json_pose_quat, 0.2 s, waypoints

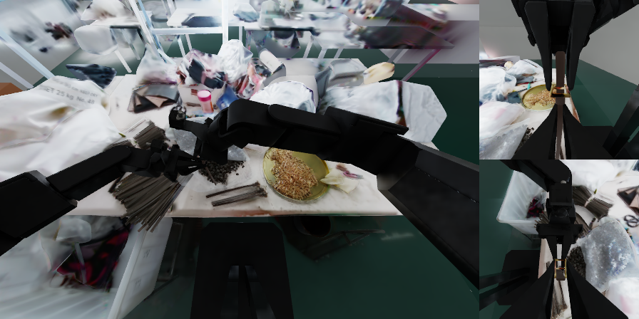R 406 136 330, 1 69 -72, 100 0 1, 18. L 405 133 278, -1 -100 1, -100 1 0, 8. Base. Camera 216 24 639, 49 -1 -87, 0 -100 1
{"right": {"position": [0.406, 0.136, 0.330], "rotation": [0.261, -0.652, -0.659, -0.269], "gripper": 0.018}, "left": {"position": [0.405, 0.133, 0.278], "rotation": [0.504, 0.495, -0.502, 0.498], "gripper": 0.008}, "base": [0.000, 0.000, 0.000]}

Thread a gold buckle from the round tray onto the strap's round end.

{"right": {"position": [0.405, 0.136, 0.324], "rotation": [0.262, -0.652, -0.659, -0.267], "gripper": 0.012}, "left": {"position": [0.407, 0.136, 0.273], "rotation": [0.498, 0.503, -0.502, 0.497], "gripper": 0.000}}
